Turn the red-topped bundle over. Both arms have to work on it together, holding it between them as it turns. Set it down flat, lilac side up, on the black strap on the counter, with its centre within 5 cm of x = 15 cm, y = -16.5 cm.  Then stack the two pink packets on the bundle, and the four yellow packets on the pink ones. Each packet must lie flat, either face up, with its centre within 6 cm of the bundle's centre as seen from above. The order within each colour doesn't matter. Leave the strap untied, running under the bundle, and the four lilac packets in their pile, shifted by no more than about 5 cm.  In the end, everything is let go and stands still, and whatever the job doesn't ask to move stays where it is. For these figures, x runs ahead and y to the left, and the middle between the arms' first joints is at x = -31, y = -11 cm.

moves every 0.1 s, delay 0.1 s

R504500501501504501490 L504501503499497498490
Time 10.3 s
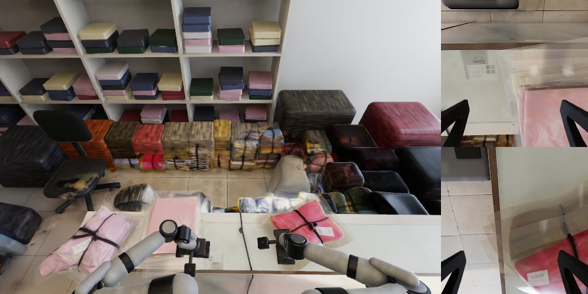C545 R558755340501600505503495600089e611669282 L465757338497600500400497503089e405683284

R509501501502508503490 L508502506498494497490
R521503504505518506483 L518505515495487493484
R531505503507526509489 L526507520493482489490
R541508503508531510484e506483475 L532509524492479487484e511523517
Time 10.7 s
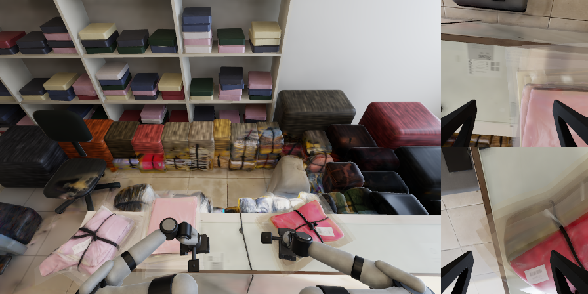C545 R564753345494599515526487596067e612667277 L470759343506600495401505486068e407688287

R544510501507532511490e503479476 L534509524492478486490e513522517
R548507507509534510484 L535508527492477486484
R548504511511534510490 L537507528492477485490
R548510505509533511484 L536509527491477485484
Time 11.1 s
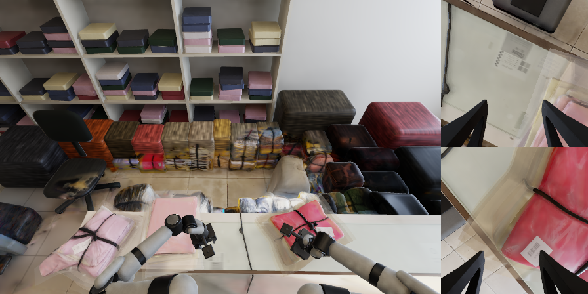C545 R579755348487593535568483572047e613662269 L482763353526596487413517453047e412698292

R550511504508533511489 L536510526491477485490
R550512503508534511484 L536509526491477486484
R550512503509533511490 L537509526491477486490
R555513502509533511484 L536509526492477485484
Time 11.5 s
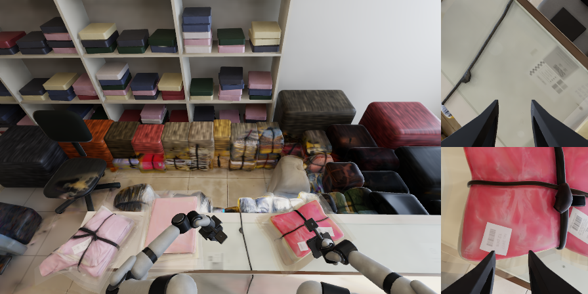C545 R598758352491584553594490531025e614660265 L496767363547587487437523426025e419709296

R561513501508533511489 L536509526492477485490
R567514500508533511486 L535510525491477485487
R569515500508533511493 L536509526491476485493
R561519500508533511491 L535509527491476486491
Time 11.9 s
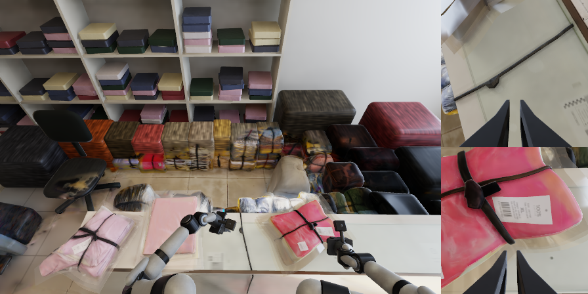C545 R625761354508575566598504483003e614662266 L509771374565576497470522407004e428720298

R549521502509532512500 L535509526491477486500
R526528505509529512500 L535509526491477485500
R511532507508526511500 L536509526491477485500
R500542505505519509500 L534510524491478486500
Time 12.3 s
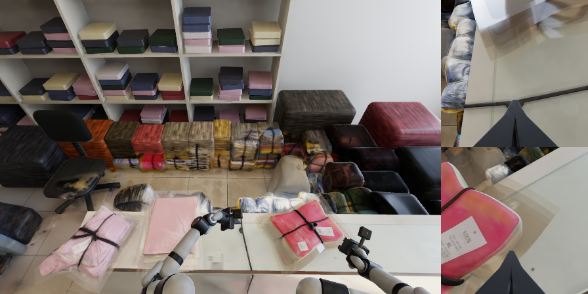C545 R639769356525567570581525447000e615672270 L521775385577563512506512401000e440729299

R496548504503513506500 L532508523491479487500
R495540500501508504500 L523505516494485490500
R493529498500505503500 L517502510496491493500
R497513498500503501500 L508501505498495497500
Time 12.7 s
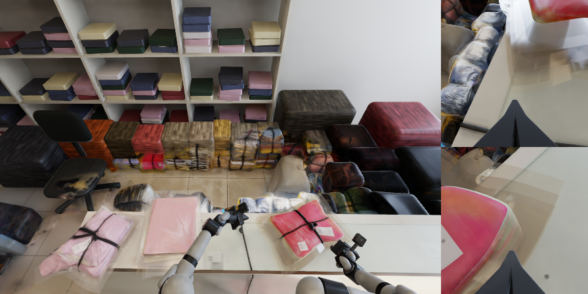C545 R637783359529566569572532439000e615683274 L531777391580554524528501404000e450735300

R502504498 L502501502
R502503497
R501503497
R501503497
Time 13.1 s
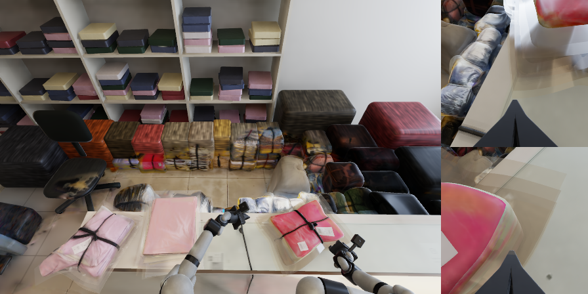C545 R638784359530566569572532438000e615685275 L531778392580554525529501404000e452736300

R501503496
R501503497
R500502498
hold
hold
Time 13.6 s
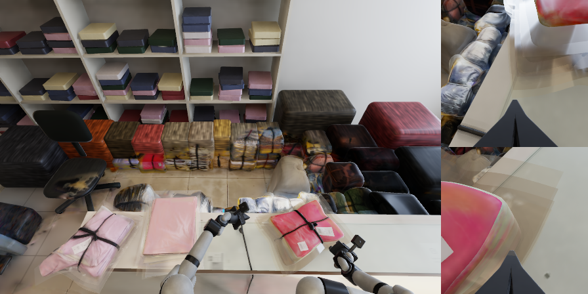C545 R638784358531566569571532438000e615686275 L531778392580554525530500405000e452736300

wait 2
R497500506
R494500512
R492499516
R493498515
R494497514
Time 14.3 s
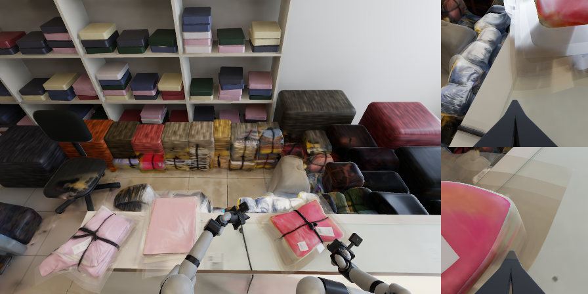C545 R636785362531566568570532436000e614688276 L531778392580554525530500405000e452736300

R494497515
R495497517500497500500
R494496521501494501500
R493495525502490501500
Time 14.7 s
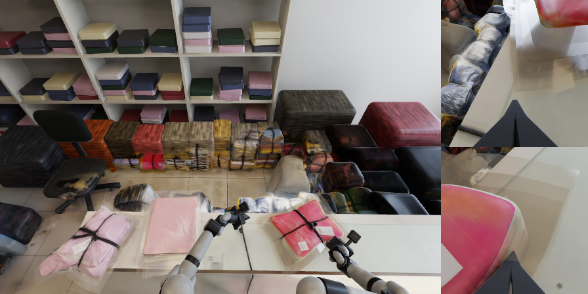C545 R638786365532568566571529436000e613689279 L531778392580554525530500405000e452736300

R491495529503488501500e494502513
R489496533502486502500e492503516
R486493539502485502500
R483493538503486502500
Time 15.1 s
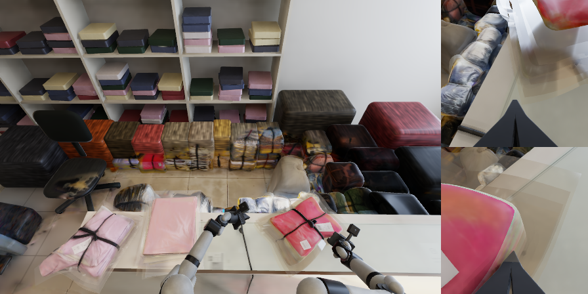C545 R640786373523568569580527447000e612691283 L531778392580554525530500405000e452736300

R481494534503486503500
R480496528502488503500
R480496524502490503500
R483496513503489502500
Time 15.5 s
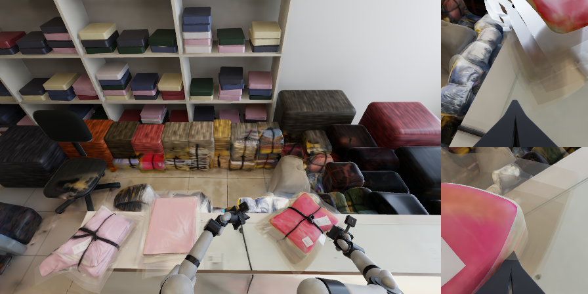C545 R639785381515568572586528457000e610693286 L531778392580554525530500405000e452736300

R486497503504488501500
R492498488505481498500 L503502501
R497498477505475495500 L505503502
R501502468505473493500 L511507504
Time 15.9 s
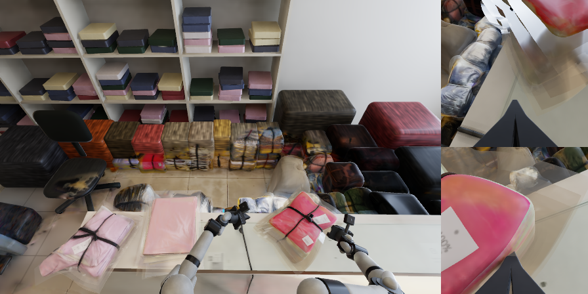C545 R635783379498562578594527481000e611692284 L532778392581554525530499405000e454736300

R508504464505474492500 L516510506
R507511463504473492500 L520510508
R507516463504473491500 L523509509
R505522463504474491500 L524510508
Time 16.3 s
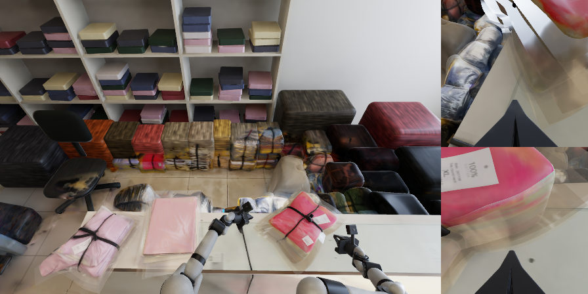C545 R637787365475558578597514521000e612695280 L538784395580554526531499405000e460735303

R502524466505474492500 L524510508
R496528471504476494500 L522508509
R493531472502478495500 L520507509
R491524481501484498500 L514503507
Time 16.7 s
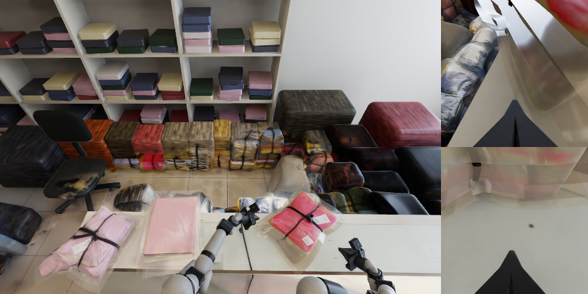C545 R639795354457557570585500552000e609707281 L547789397580554525531498405000e468733307

R491517487500491500500 L510500504
R492510494500495501500 L505499503
R495505497 L501499503
R498503496 L500499502
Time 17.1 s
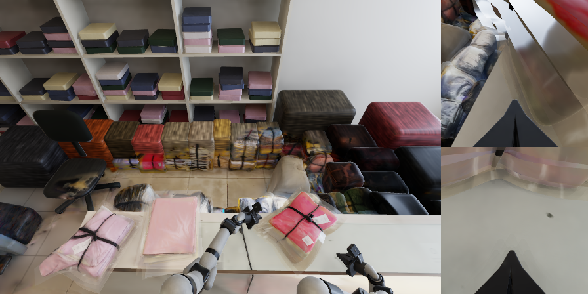C545 R638798352452556568581498559000e604716284 L550790397580554525531498405000e472732309

R499502496 L499499502
R499501498
hold
R499500498
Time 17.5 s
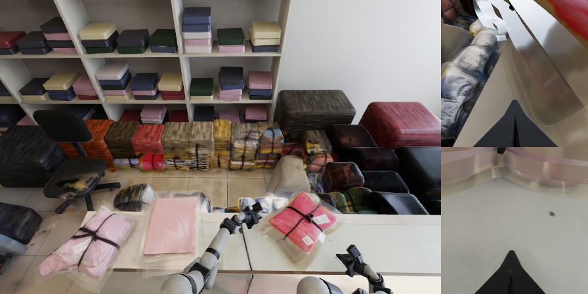C545 R637799351452556567581499559000e604716283 L550789398580554525530499405000e472731309

hold
hold
R503498501
R502498501
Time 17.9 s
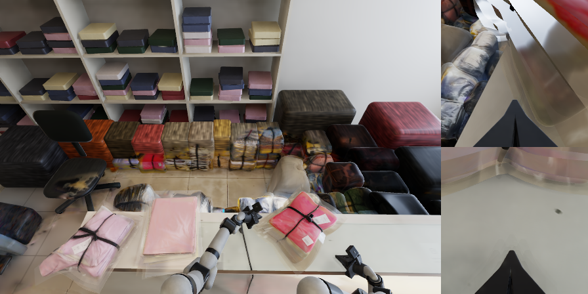C545 R637799351451556567580499559000e604716283 L549789398580554525530500405000e472731309

hold
R498502499
hold
hold
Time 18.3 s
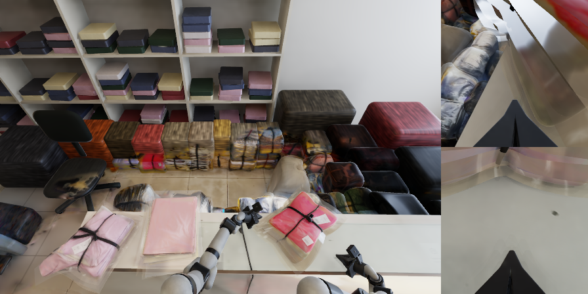C545 R637799351451557566580500560000e604716284 L549789398580554525530500405000e472731309

L503500498
L507500497500501500500
R501500499500502499500 L510500495
R502500499 L513499494
R503499499500502499500 L514500491500503499500
R504496501501503500500 L513500488499505500500
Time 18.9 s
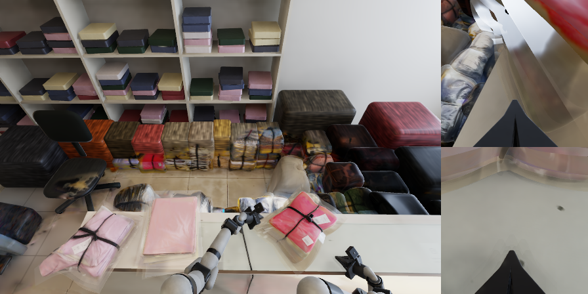C545 R637800350452557567581500558000e604715284 L553789396581554525529500404000e473731309

R502499499 L512499488500506500500
R503499500500502500500 L511500488500506500500
L510500490500506500500
R501499499500502499500 L511499489499506500500
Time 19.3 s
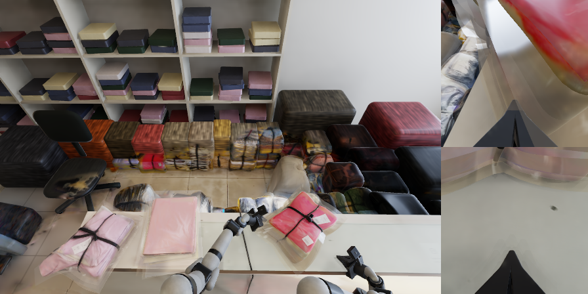C545 R637800349453557568582500557000e605714283 L556789393582554519522501403000e474731309

L512499486499507499500
R501497502 L513499483499509499500
R501497503 L515500478499512499500
L515500476499513499500
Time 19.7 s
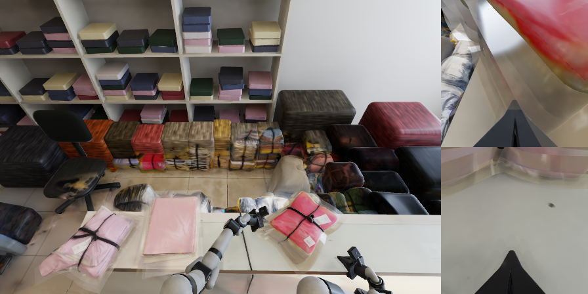C545 R638799350455557569583499555000e605713283 L557789390583554512514501401000e474731310

R499501499 L516500472499512499500
L517500470499510499500
L518501468499503499500
L519501467498495499500
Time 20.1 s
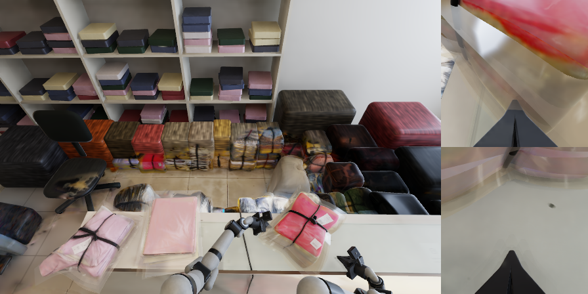C545 R638800349455557568583500555000e605713283 L561789381583555504503502400000e472733307

L520502467498491498500
L520502468498490498500
L520501469498490498500
L522501467497491498500
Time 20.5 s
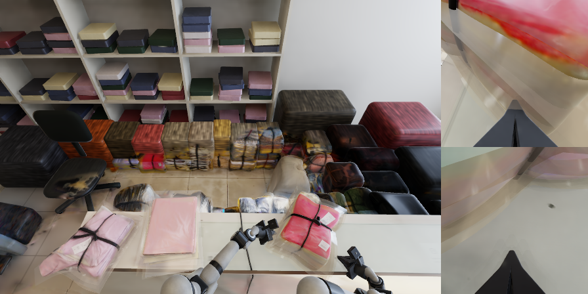C545 R638800349455557568583500555000e605713283 L567789372582555518520503402000e470739298

L521501471497492498500
L519501474497494499500
L517501478497495499500
L517501479498497499500
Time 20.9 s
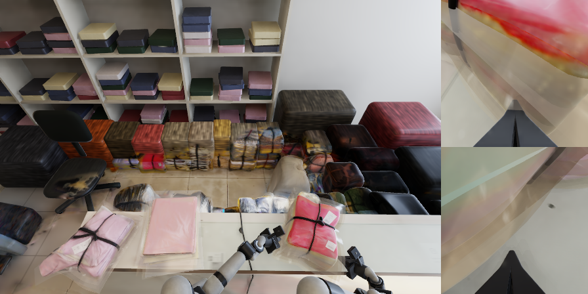C545 R638800349455557569583500555000e605713283 L571790366579554528531502405000e471743292

L506501488
L496500496
L489501509
L486502519499500498500
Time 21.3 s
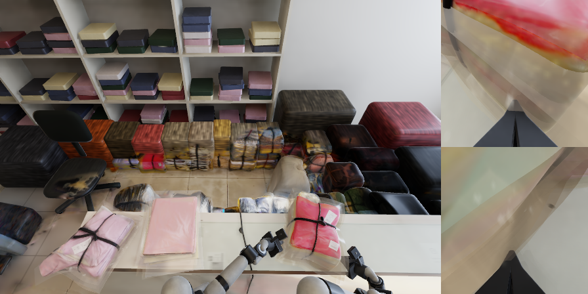C545 R638800349455557569583500555000e605713283 L572790364580554527531501405000e473744291

L490514528500499497500
L499527525500500496500
L505525515500501496500
L506515510
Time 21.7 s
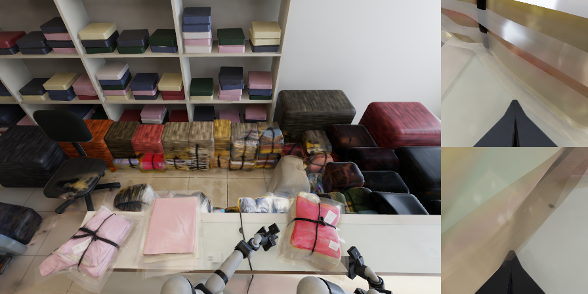C545 R638800349455557569583500555000e605713283 L568800374581551528533500405000e475742295

L506502506
L505496503
L503497500
L502498500
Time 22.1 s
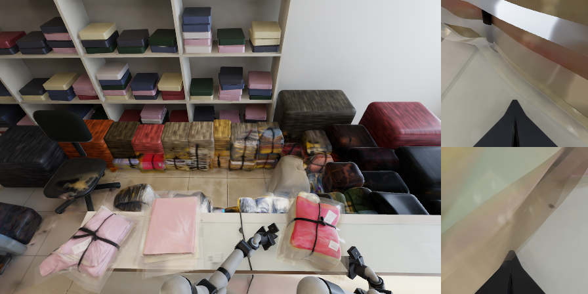C545 R638800349455557569583500555000e605713283 L569801376582550528532500405000e478740298

L502498500
L502498500
hold
hold
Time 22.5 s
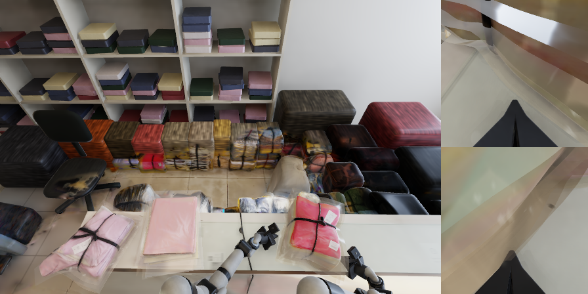C545 R638800349455557569583500555000e605713283 L569800376582549528532500405000e479740298

hold
R499500501500501501500 L505499499
R498501501501503501500 L508500498
R495501503501504501500 L513500497
R493499504501503500500 L515500496
R492497506 L516500496
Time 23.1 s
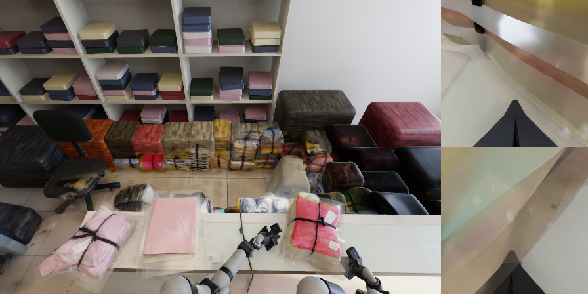C545 R635801350457556571586500552000e606712282 L573800375582550527531500405000e482739298

R492497506501502500500 L516500495
R492498505 L513501494
R491499504 L510501495
R492498504 L510500495
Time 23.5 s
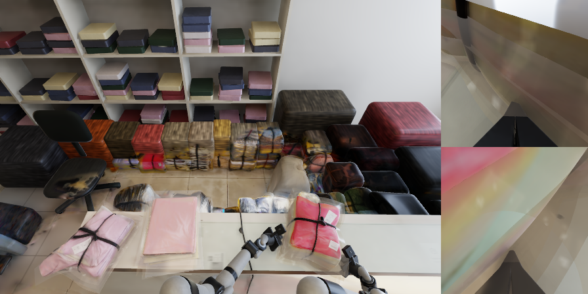C545 R633800352459556572587499550000e607708281 L577800375582550528533500405000e485738299

R489497506 L513499493
R486497507 L515497492
R484496508 L518495490
R481494509501498503500 L519493489499502498500
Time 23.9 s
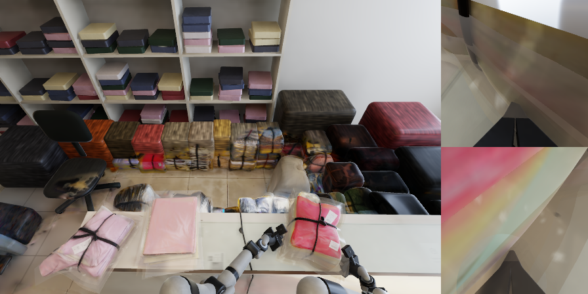C545 R633799351463558572588497548000e609705280 L578801375581551531535502406000e486738299

R477492511502497503500 L521492487499503498500
R475490513502496503500 L522489486499503498500
R474489514503496504500 L524486485499504497500
R471487515503496505500 L525483484499504496500
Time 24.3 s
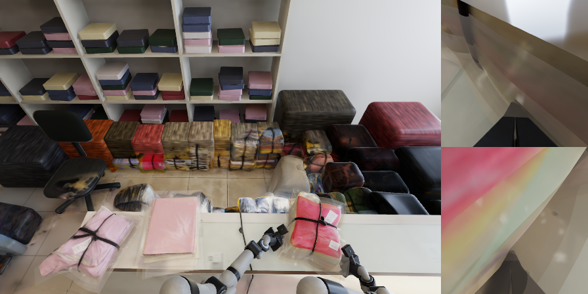C545 R634798351465560572589497546000e610701279 L579801375579553532536503407000e486738299

R467486516503495505500 L526479485499504496500
R464480515504494506500 L523472484499504495500
R459476514505493507500 L520465484500505494500
R454469510506492508500 L515459480501505493500
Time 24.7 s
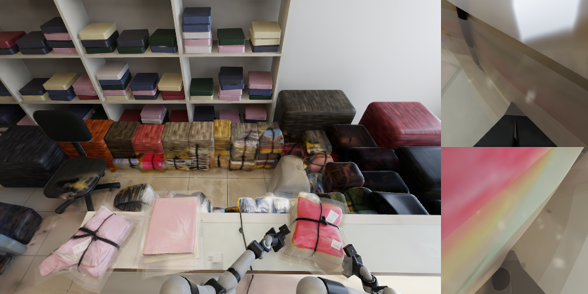C545 R634793349467562571590496544000e612694277 L579797373578554531536502407000e484740296

R452463507507491508500 L512455475501506493500
R452455504508491508500 L511451469500507493500
R452451504508491508500 L510449466500507493500
R452451504509490508500 L509450463500508493500
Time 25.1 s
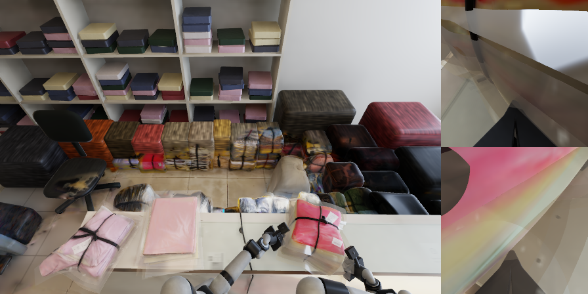C545 R628782342464561571589498546000e614682272 L575783369579552531535503406000e475743292

R453452505510490508500 L509453461499508492500
R455456506510491508500 L511459460498509492500
R458459506510491508500 L512465458497510492500
R461462509510490508500 L515466461497511491500
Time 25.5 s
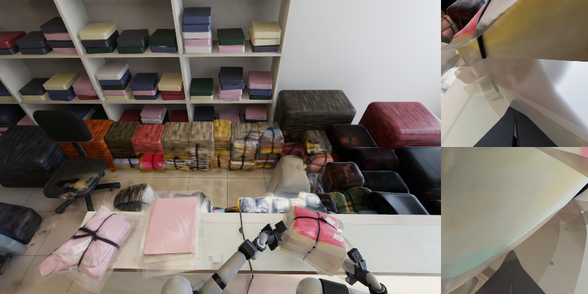C545 R622769336460556572587499550000e614670267 L569769365581549532534505406000e467744289

R462463512510490508500 L517466464497511491500
R465467517510490508500 L521470470497511491500
R467471520510491509500 L523472475498512491500
R471476531510491509500 L527476486497512491500
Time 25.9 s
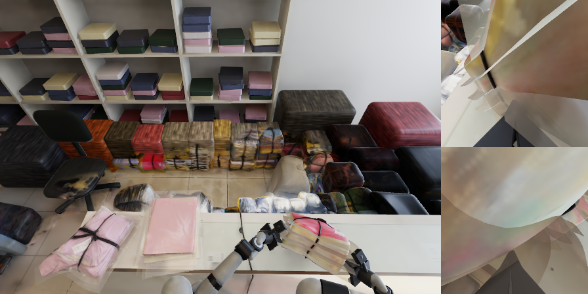C545 R621761335456552574586499552000e614666264 L568763363584546529530505405000e465744290

R476478541510491509500 L530476496498512491500
R482481550510492508500 L533477507498512490500
R481487550509492508500 L532481513498511491500
R479493546507491509500 L528486515498510493500
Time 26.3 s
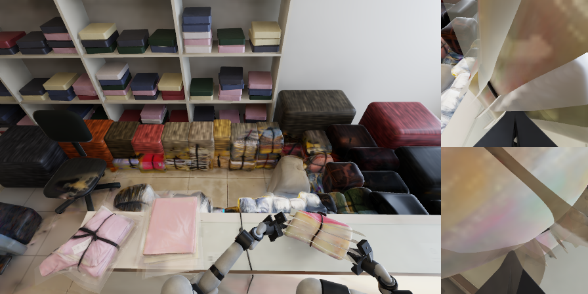C545 R628755348455544578585496552000e614669267 L574757373589540523523503403000e469740297

R477497544506491509500 L524491515498509495500
R477501538504492509500 L520495512498508495500
R476504532503492508500 L518497511498507496500
R477506528502492508500 L515499510498507497500
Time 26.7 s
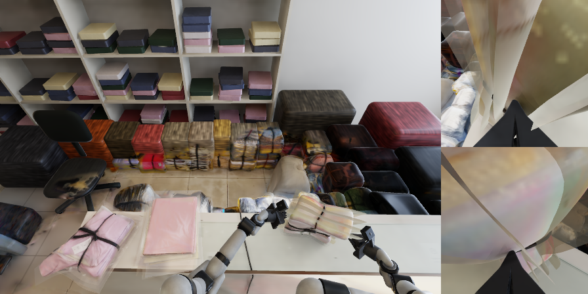C545 R633751361453538580585495553000e615675273 L578754384592535517518502402000e476734305

R479508526502492507500 L514500511498506498500
R480509522501493506500 L511501509498505499500
R482510519500494506500 L508502508499504499500
R483510515500494506500 L506503506499503500500
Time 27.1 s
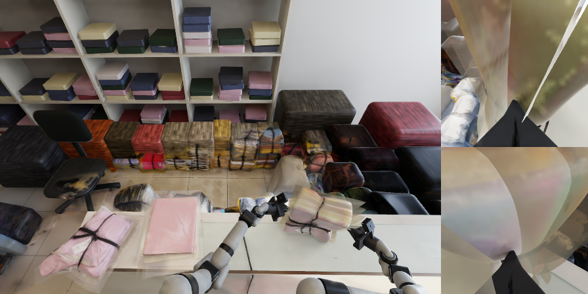C545 R636751369450534580584495554000e614682277 L581754390594533513513501401000e482728311

R484511512500494505500 L504504506
R484511507499495504500 L503502504
R484511505498495503500 L502501502
R484509503499496503500 L502500500
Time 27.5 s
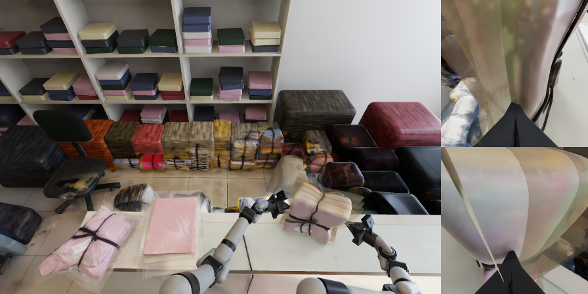C545 R637751372448533579583496556000e613685280 L581755393594534511512500401000e484725313

R484510502499496503500 L502500499
R484508503499497503500 L502500499
R484510501499497503500 L502500499
R484508502499497503500 L502500498
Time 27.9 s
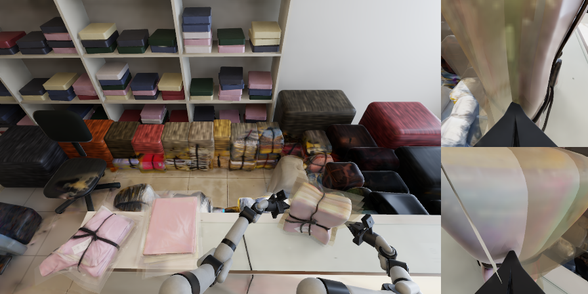C545 R637751372448533579582496556000e613686280 L581755393593534511512500401000e484725314

R484508502499497503500 L502500498
R484508502499497503500 L502500498
R484508502499497503500 L502499499
R485507502499497503500
R485507502499497503500
R485507502499497503500
R485507502499497503500
R485507502499497503500
R485507502499497503500
R485507502499497503500
R485507502499497503500
R481506504499497503500 L506499497
R476505505499497503500 L510497496
R472503506499497503500 L514495494
R467502505499495503500 L517493491
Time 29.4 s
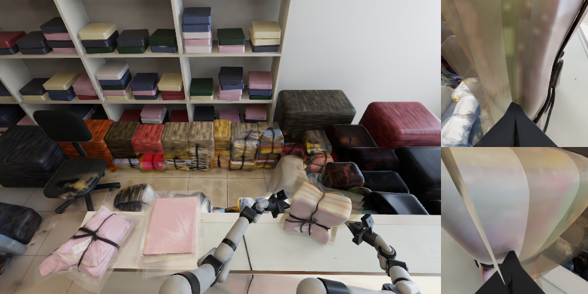C545 R637751373451533580584495554000e614684280 L582755394593534513514501401000e485724314

R464499507499494504500 L520490488
R461496508500493504500 L523487485500503498500
R459492509501492504500 L525483483500504498500
R457488511502491504500 L527480481499505497500
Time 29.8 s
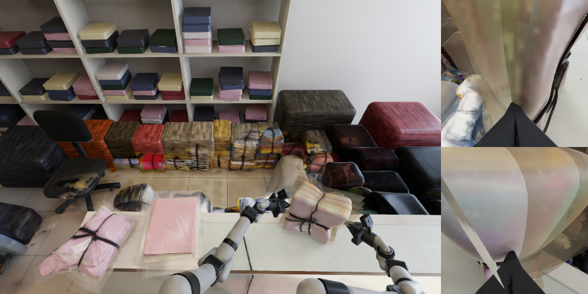C545 R636751372454537581586497551000e614681278 L582755395591537517518501402000e485724314

R457483512503490505500 L527474481500507496500
R458479514504490506500 L527468480500507496500
R460473516505490506500 L528462480501508495500
R460468518506490505500 L528457481502508494500
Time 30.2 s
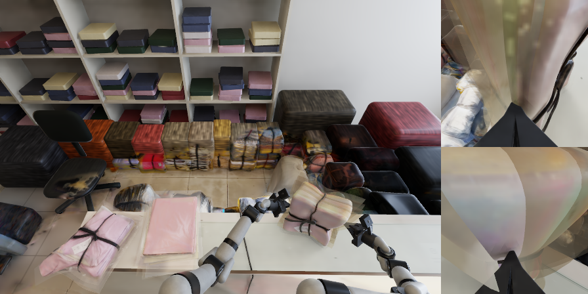C545 R635750370454540579586499551000e614677276 L582754395590540517519499402000e485724313

R460466519506490505500 L527454481502508493500
R461468518506490506500 L528451481502508492500
R460470515506491506500 L527448479502509492500
R458471512505490506500 L526445478503509492500
